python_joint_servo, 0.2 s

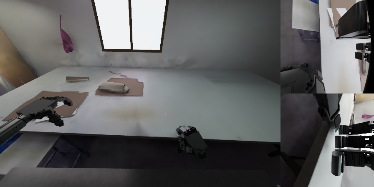R joints -106 65 -144 72 27 82 151, 400 -294 11, 56 38 -74, -82 14 -55, 0, tips -60 -84 119, -60 -96 120, -31 -91 90, -6 -90 64. L joints -162 -3 -133 -141 -115 -73 61, 403 474 218, 2 -17 -99, 91 41 -5, 123, tips -61 49 146, -92 188 127, -70 213 122, -11 105 33. Torso joints 15. Base. Camera 52 -1 664, 79 0 -61, 1 -100 1
right.servo_j([-1.856, 1.132, -2.519, 1.264, 0.466, 1.436, 2.639])
right.gripper.move(0.000)
right.move_thumb(-0.060, -0.084, 0.119)
right.move_index(-0.060, -0.096, 0.120)
right.move_middle(-0.031, -0.091, 0.090)
right.move_ring(-0.006, -0.090, 0.064)
left.servo_j([-2.826, -0.051, -2.323, -2.458, -2.011, -1.267, 1.066])
left.gripper.move(0.123)
left.move_thumb(-0.061, 0.049, 0.146)
left.move_index(-0.092, 0.188, 0.127)
left.move_middle(-0.070, 0.213, 0.122)
left.move_ring(-0.011, 0.105, 0.033)
torso.move(0.015)
base.move(0.000, 0.000, 0.000)

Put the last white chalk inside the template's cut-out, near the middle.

right.servo_j([-1.856, 1.124, -2.519, 1.284, 0.471, 1.421, 2.635])
right.move_index(-0.061, -0.096, 0.121)
left.gripper.move(0.124)
left.move_thumb(-0.060, 0.050, 0.146)
left.move_index(-0.093, 0.189, 0.127)
